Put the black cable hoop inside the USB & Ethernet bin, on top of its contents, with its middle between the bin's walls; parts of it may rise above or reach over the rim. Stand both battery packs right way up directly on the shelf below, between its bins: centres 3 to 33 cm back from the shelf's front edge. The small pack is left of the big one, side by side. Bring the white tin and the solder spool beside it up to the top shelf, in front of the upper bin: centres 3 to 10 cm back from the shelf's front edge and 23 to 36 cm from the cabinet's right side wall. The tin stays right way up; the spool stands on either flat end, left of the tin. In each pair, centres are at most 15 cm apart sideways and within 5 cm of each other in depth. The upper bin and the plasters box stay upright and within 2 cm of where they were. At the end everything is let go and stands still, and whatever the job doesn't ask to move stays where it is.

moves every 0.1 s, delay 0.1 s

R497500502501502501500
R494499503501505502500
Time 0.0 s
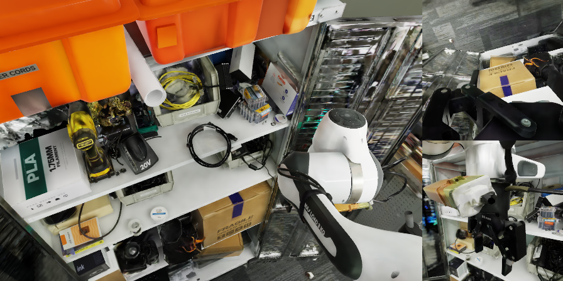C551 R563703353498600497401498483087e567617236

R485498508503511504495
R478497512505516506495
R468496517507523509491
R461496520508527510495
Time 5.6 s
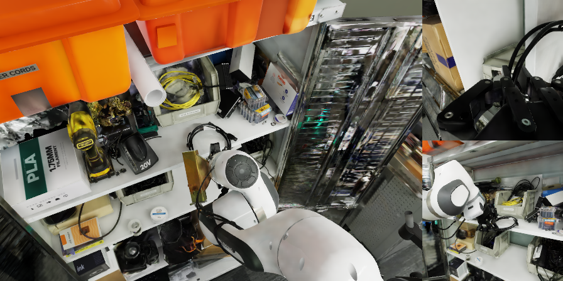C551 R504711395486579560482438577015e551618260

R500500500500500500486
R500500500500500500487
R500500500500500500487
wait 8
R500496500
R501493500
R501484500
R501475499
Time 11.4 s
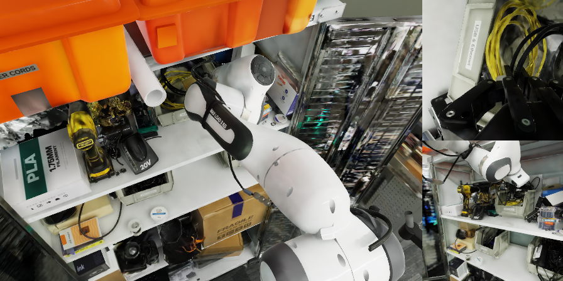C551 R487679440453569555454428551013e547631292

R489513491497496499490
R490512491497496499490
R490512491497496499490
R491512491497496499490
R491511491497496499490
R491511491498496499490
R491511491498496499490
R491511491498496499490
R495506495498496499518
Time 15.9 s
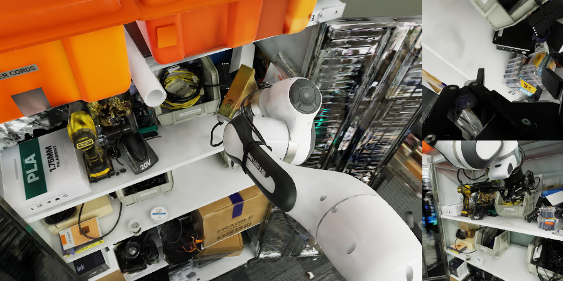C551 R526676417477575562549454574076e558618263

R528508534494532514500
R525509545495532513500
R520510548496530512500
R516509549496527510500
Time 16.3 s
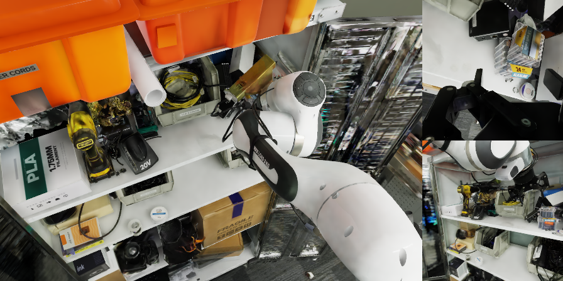C551 R535678425485577563575467557080e557620269

R511507540497521507500
R507503531498516505500
R503500519500510503500
R501498510500506502500
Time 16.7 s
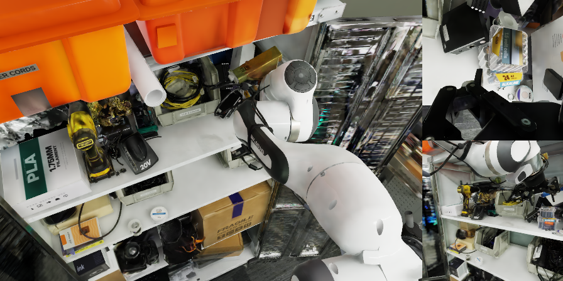C551 R538681436492578562587475543080e556623279

R500497504500504501500
R500497501500503500500
R499497500
R499499500
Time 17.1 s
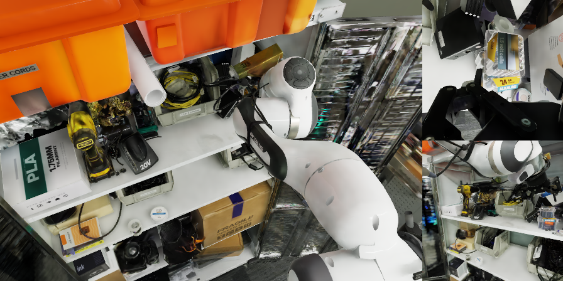C551 R539680438493578563588476540080e555624281

hold
R498500500
R498500500
R498500500
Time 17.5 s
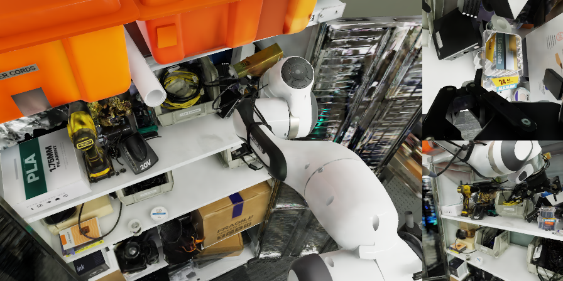C551 R539680438494578563589476538080e555624281

R498500500
hold
hold
hold
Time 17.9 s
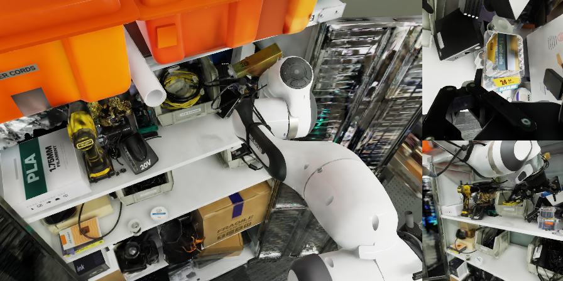C551 R539680438494578563589476539080e555624281

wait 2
R500502502
R500503505499500500500
R499507510497501499500
R498511515496501499500
R496515520496501498500
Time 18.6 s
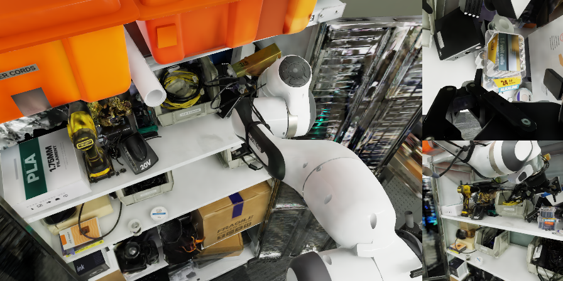C551 R538681439495579561589476539080e555625283

R495518524496501498500
R494520523498501498500
R493520522e485516523
R494517518e484513518
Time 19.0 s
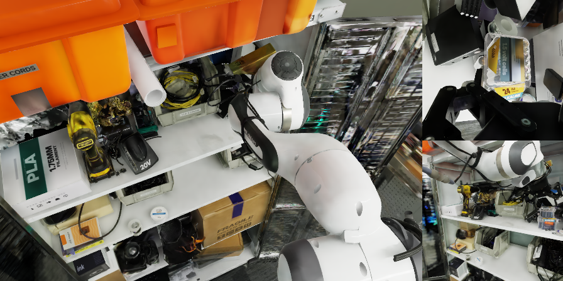C551 R537687444497581558589476539080e553628289

R494514515
R494508512
R497504510
R499500507
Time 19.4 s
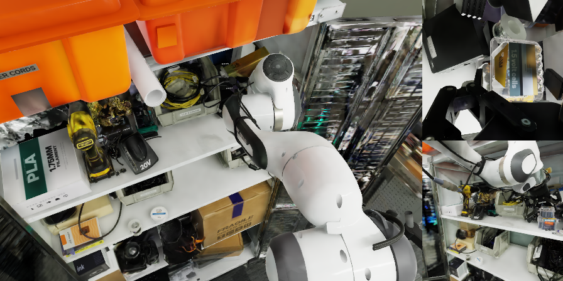C551 R536692447498582557589476538080e550631293

R500498505
R500497504
R500497503
R499498503
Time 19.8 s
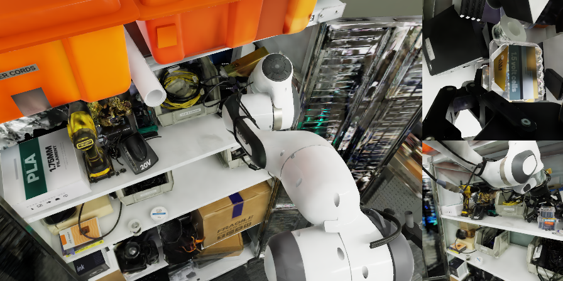C551 R536692448498582557589475538080e550632294

R499498503
R499499503501499500460
R500500502501499500460
R501500502500500500460
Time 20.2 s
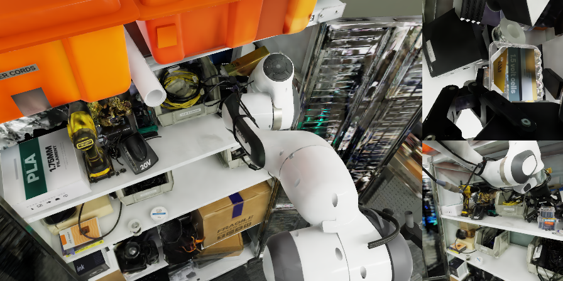C551 R535692448497582558589476538072e549632294

R500501501500500500460
R499502499499500500460
R499502499499500500460
R499502499499500500460
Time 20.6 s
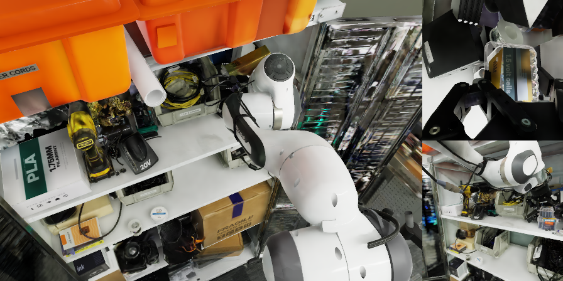C551 R536691449497581558589475538060e549632294

R499502499
R499502499
R499502499
R499502499
R499502499
R499502499
R499502499
R499502499
R500502498
R500502498
R500502498
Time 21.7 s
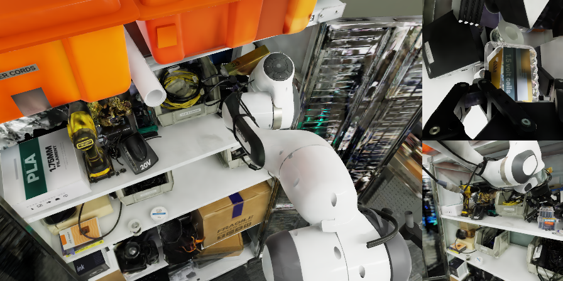C551 R536691449497581558589475538060e549632294

R500502498
R500502498
R500502498
R500502498
R500499498
R500497497
R501492493
R502487488
R504482474
R507477460e506474459
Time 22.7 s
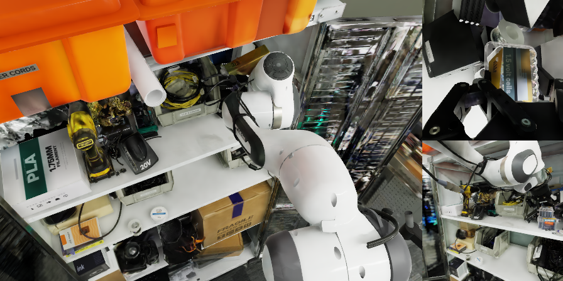C551 R536691448497582557589476539060e549632293

R508479439500497500490e513465441
R508481423500493499490
R504490411499486499490
R501498405499480498490
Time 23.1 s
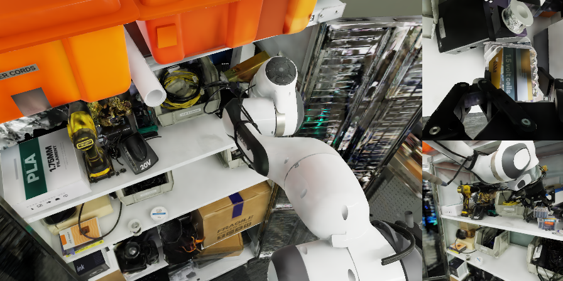C551 R535690436496584554587476543060e550626284

R496509405499475497490
R490518408498472496490
R483532418498474497490
R478538429499477498490
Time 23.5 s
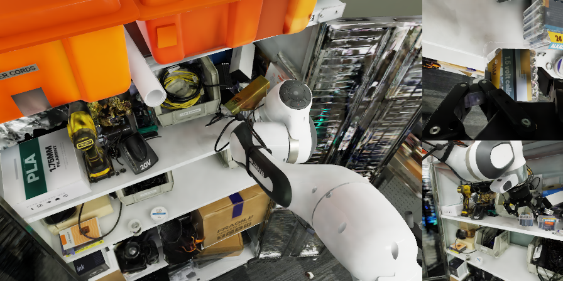C551 R533696412489588546574477563060e557619268

R475545447501483498490
R473551461502489498490
R472557473503494498490
R471561481504496498490
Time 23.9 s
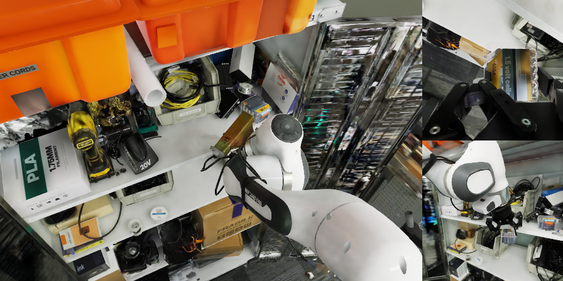C551 R525715395485592537561479576060e559618263

R471564487504498498490
R471566491504500498490
R469565497505501500490
R467564502506502502490
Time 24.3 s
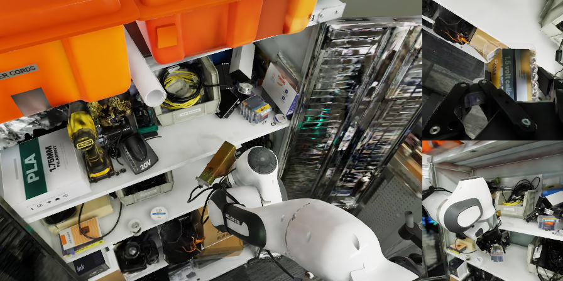C551 R516738387487593534557479579060e553620270

R464563510508502505490
R462562517510501507490
R462557527512500508490
R464551537512500508490
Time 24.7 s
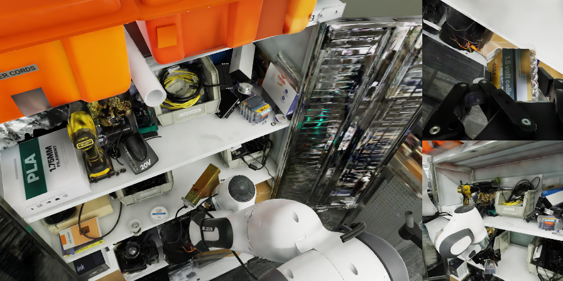C551 R504760385483592537559480578060e543628284

R464537551512502508490
R462525562512503508490
R460510571512504508490
R458500576512504507490
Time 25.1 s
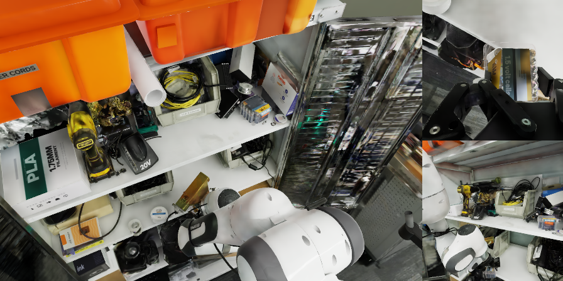C551 R493777393478588541561479577060e538641301

R461495575511504507490
R464495572510504505490
R474499560508504504490
R482503549506503502490
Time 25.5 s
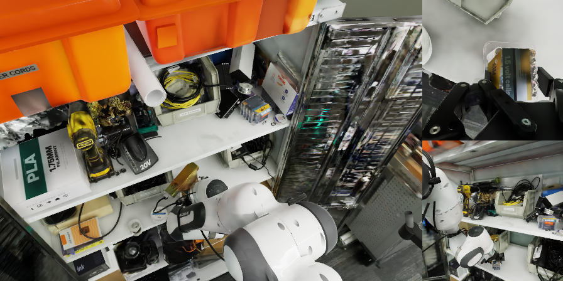C551 R482780410474584547563479574060e533653309

R489503536505503501490
R495501527505502501490
R498497520505502501490
R502498513504502501490
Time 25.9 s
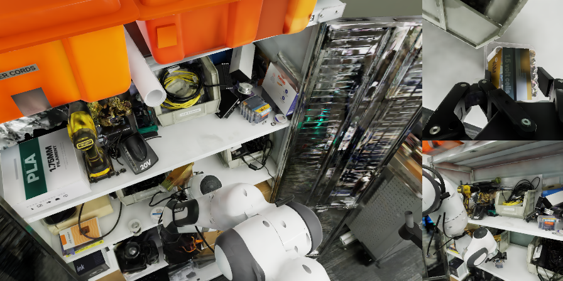C551 R478784417473583549564478573059e530660313

R503498510503502500490
R503498509503502500490
R504498509503502500490
R504497509503502500490
R504497509503502500490
R504497509503502500490
R504497509503502500490
R504497509503502500490
R502498506503502500519
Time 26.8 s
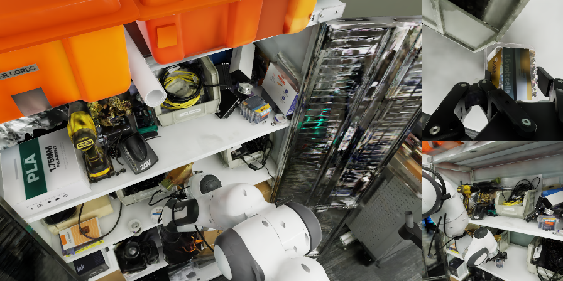C551 R477784418473583549565478573059e529661313

R501499503503502500519
R500500501503502500519
R500497502504502500513
R501492505504502500500
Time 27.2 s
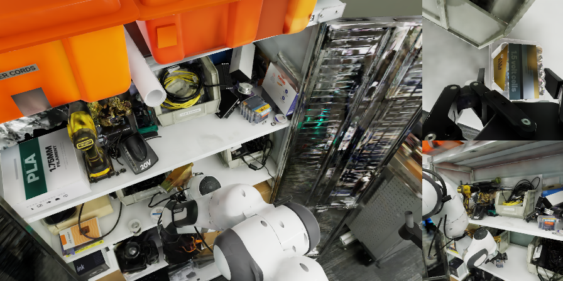C551 R477786417473584548564479574076e529662314

R502487508505502501500
R503486508505502501500
R503486508505502501500
R503486508505502501500
R503488507504502500500
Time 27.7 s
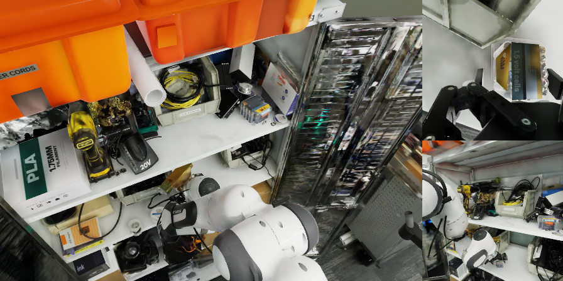C551 R477786417473583549565478573078e529662314

R503491504
R502494502
R501495500
R501497499
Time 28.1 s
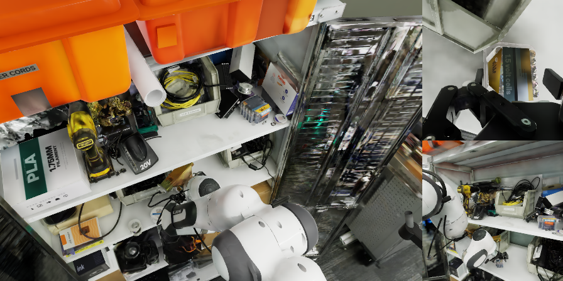C551 R477784419474581552566476571078e528662313

R501498498
R501500497
R501501497
R501501497
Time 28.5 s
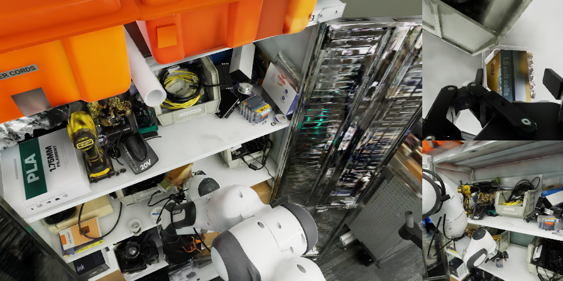C551 R477783419474581552566475571078e528662313

R501501498
hold
hold
R501497498
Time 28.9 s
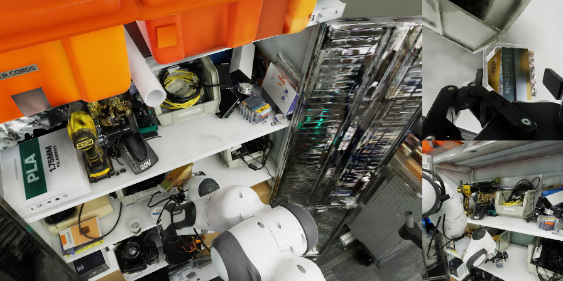C551 R477784418474581552566475571078e528661313

R501495496
R503489492
R505483489
R506477479499499500500
R506473470498498500500
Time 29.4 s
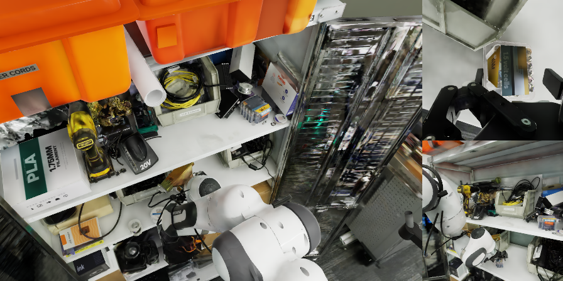C551 R478781417474582552566475571078e529658311

R503474456495496500500
R499475444493493500500
R490481435489491500500
R484486432487489500500
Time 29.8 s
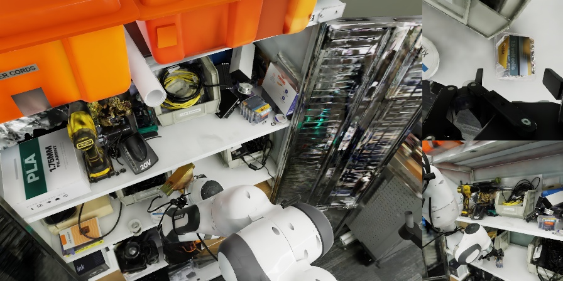C551 R479774406473583548564478574078e531649306

R474493441486489501500
R465498451486489503500
R461503467487491504500
R460507480489493505500e499507507
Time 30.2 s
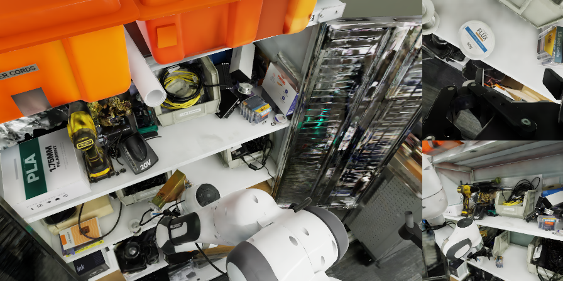C551 R471773388468589534557489581078e534641300

R467507492491495504500e497510509
R471506500494496504500
R478505506496496503500
R483505508498497503500
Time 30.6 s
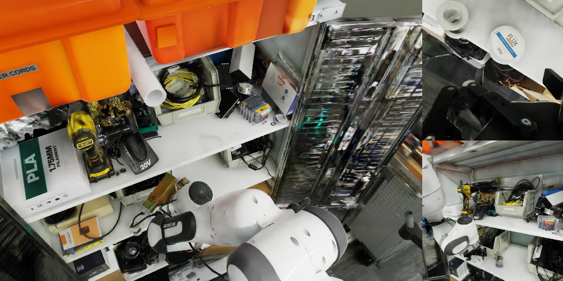C551 R464773382465590525554498584078e534641300

R487505508499498502500
R488505508499498502500
R489504507499498502500
R489504508499498502500
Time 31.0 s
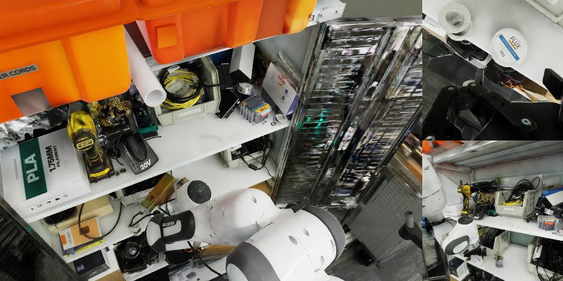C551 R462774382465590524554499584078e533642300

R490503507
R493503506
R497502504
hold
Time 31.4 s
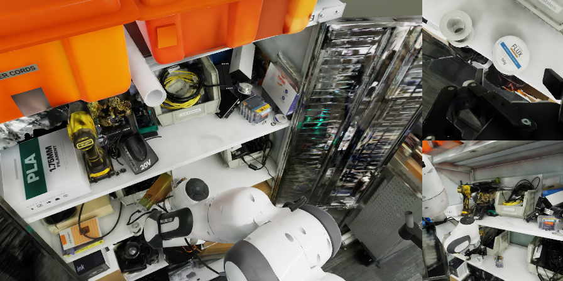C551 R460775384463590523553500585078e533644302

hold
R502498499
R501498498
R501498498
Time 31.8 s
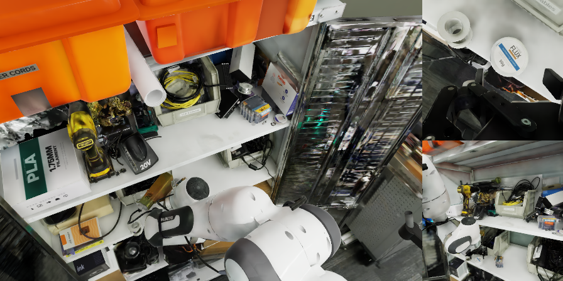C551 R460775385463590523553500585078e533644303

R501498498
R501498498
R502498498
R502498498
R502498498
R502498498
R502498498
R502499498
R502499498
R501500498
hold
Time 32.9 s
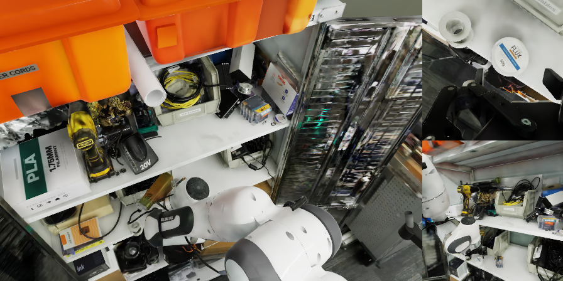C551 R460775384463590523552500585078e533644302

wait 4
R498503502
R497506503
R492513506
R488519509
R483528513
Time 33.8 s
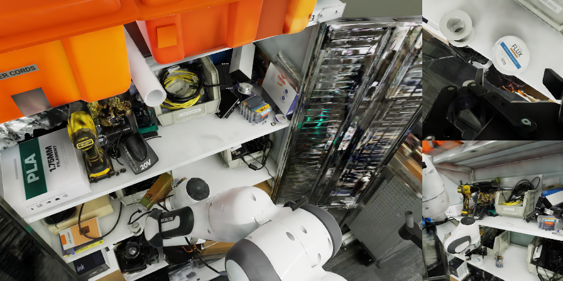C551 R460775384463590522552500585078e533644303

R480534517
R481534518
R482533519
R486526518
